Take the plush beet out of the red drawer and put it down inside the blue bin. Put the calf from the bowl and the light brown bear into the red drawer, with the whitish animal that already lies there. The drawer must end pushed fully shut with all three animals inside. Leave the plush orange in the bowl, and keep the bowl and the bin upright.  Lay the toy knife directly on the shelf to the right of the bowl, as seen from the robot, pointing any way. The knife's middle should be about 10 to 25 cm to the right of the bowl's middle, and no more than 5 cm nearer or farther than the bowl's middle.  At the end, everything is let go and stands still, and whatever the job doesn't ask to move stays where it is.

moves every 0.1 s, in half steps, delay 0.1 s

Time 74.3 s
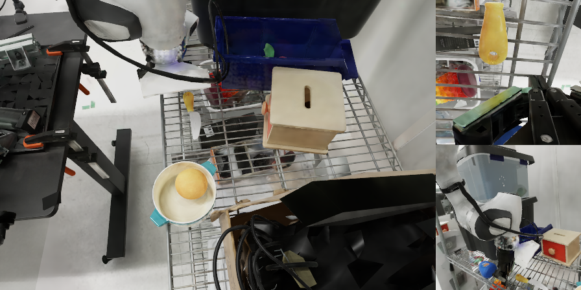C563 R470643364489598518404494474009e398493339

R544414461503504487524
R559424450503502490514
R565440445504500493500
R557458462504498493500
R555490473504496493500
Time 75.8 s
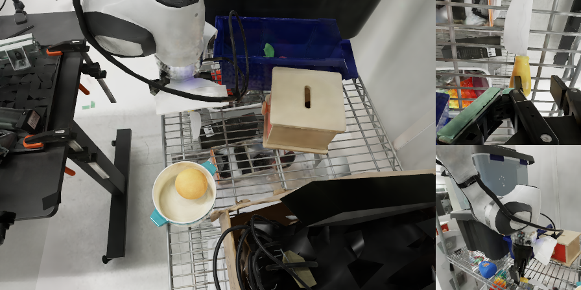C563 R480641353492598520402497478038e399496334

R527520505501496493500
R527522505501496493500
R526522507501496493500
R526524507501496493500
R526526507501496493500
R526526507501496493500
R526526507501496493500
R526526507501496493500
R526526507501496493500
R526526507501496493500
R526526507501496493500
R526526507501496493500
R526526507501496493500
R525526505501496493500
R525526505501496493500
R525526505501496493500
R525526505501496493500
R525526505501496493500
R516498503501496493500
R507470498501496493500
R513470498501496493500
R518468497501496493500
R522468495501496493500
R528466495501496493500
R528468495501496493500
R527468497500496494500
R524472497501494496500
R521472497501494496500
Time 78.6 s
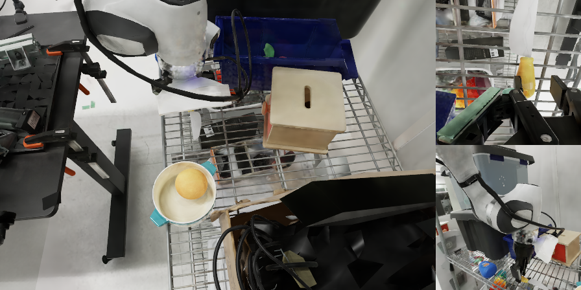C563 R482640352493598520402498478038e399496334

R520474499500494494500
R518476497500496494500
R518476497500496494500
R517478499501496496500
R510482501
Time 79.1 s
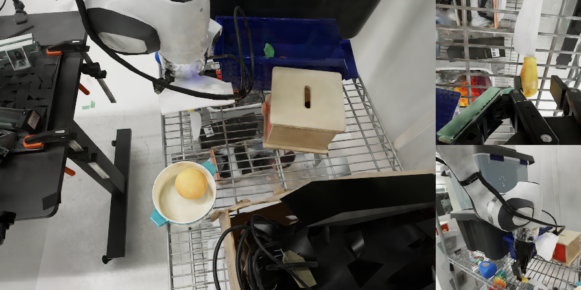C563 R484638352494598520403499477038e399496334

R504490501
R499496502
R497502503
R497504503
R497504503
R497502503
R497502503
R497502503
R497502503
R497502503
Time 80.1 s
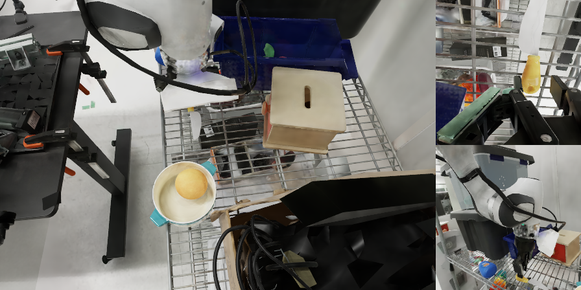C563 R485636352495598520403499476038e399495334

hold
hold
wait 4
R502514501
R502524504
R500530506
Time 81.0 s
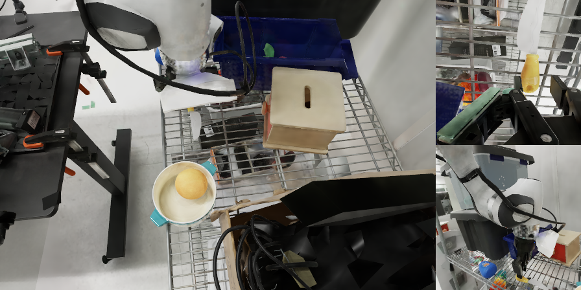C563 R484636352494598520403499476038e399495334

R503528505
R508528507
R510526506
R513524506
R513520506
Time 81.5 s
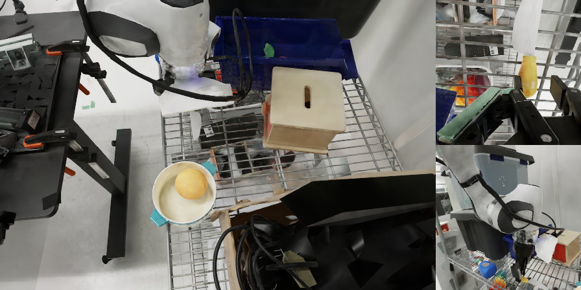C563 R482640353493598521403498476038e400497333

R513518503
R514518502
R514520502
R514520502
R513522500
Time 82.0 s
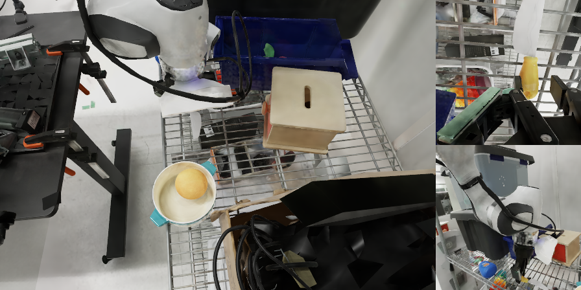C563 R482641353493598521403499476038e400498333

R511522502
R511522502
R511522502
R511520502
R511520502
R511520502
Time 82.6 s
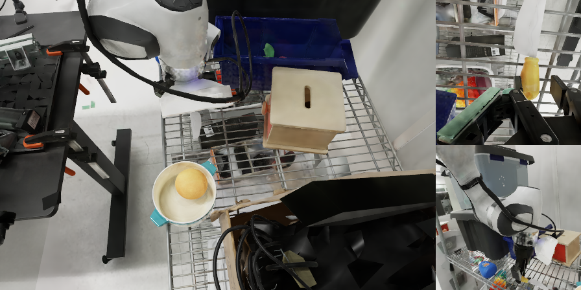C563 R483641353494598521403499477038e400498333

R511518502
R513510500
R513500498
R507500495
R504500493
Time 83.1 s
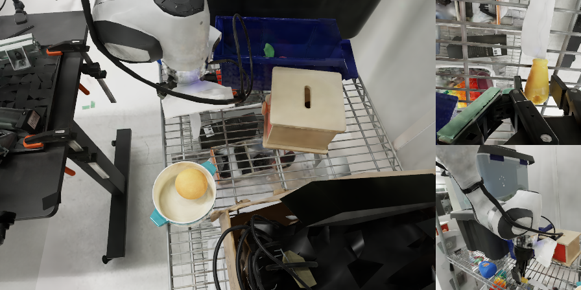C563 R484644355495598521403500476038e401500334

R499500492
R498500493
R497500495
R497500495
R495500496
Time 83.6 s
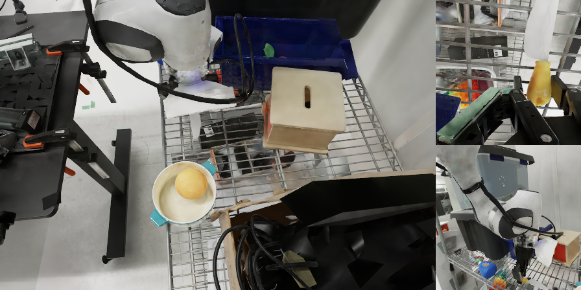C563 R484644354495598521403500476038e402500334

R495500496
R497500497
R497500497
R497500497
R496500499
R496500499
R496500499
R496500499
R496500499500502500463
R496500499500502500463
R496500499500502500466
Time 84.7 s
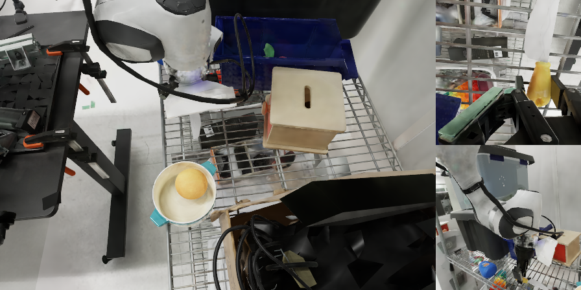C563 R485644353495598520403500476030e402500334

R493496502500502500475
R493496505500502500475
R493496505500500500475
R493496505
R493496505
R493496505
R493496505
R493496505
R493496505
R493496505
R493496505
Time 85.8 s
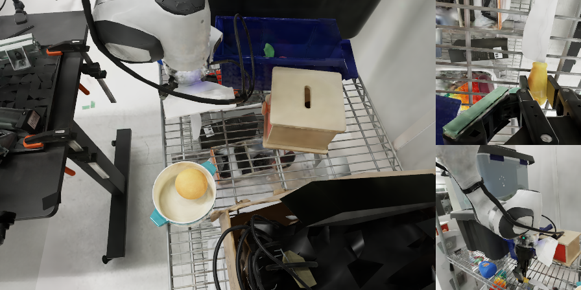C563 R484644353495598520403500476025e401500334

R496496505
R499496502
R502496501
R504496501
R504496501
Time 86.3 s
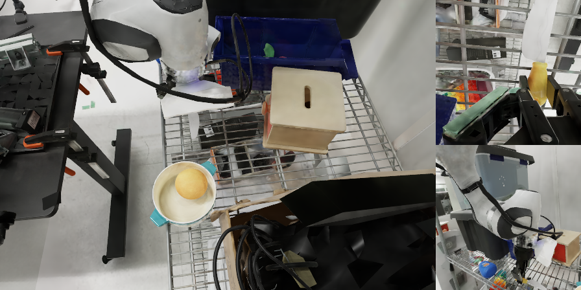C563 R483644353495598520403500476025e401499334

R504496501
R504496501
R504496501
R504496501
R504496501
R501484493503502500490
R495472485
R485450469507500501490
R474428454511500502490
R460400436519500503490
R449378424523498504490
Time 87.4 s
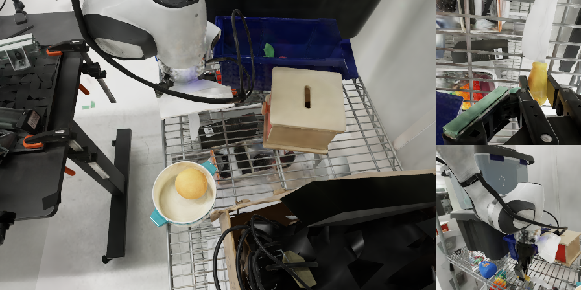C563 R484638349496598521402501478025e398495332

R444368412526496504490
R445368405526496504490
R456396410517498499490
R468424417511500494490
R479448426507500492490
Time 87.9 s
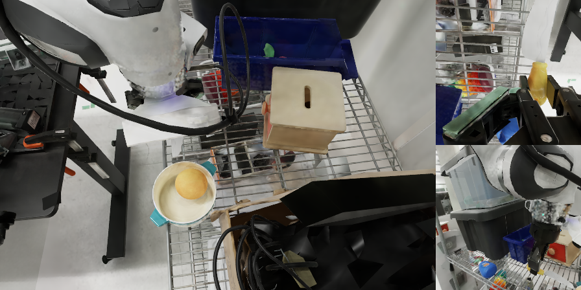C563 R477617329496596529402502480025e386483323

R484468454507498492490
R492478451504500493490
R498482441502502491490
R503484423499502489490
R505488430499502489490
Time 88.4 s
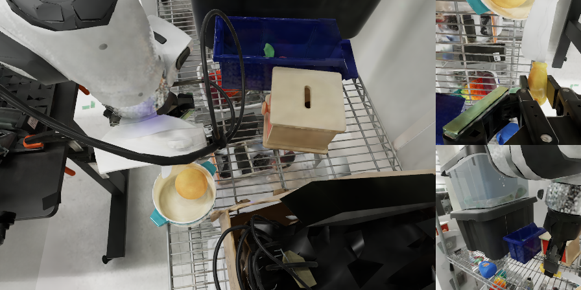C563 R475611316501596527402505483025e380480320

R508490423498502487490
R512490418496502486490
R515490410495504485490
R514490425498502487490
R515490421498502487490
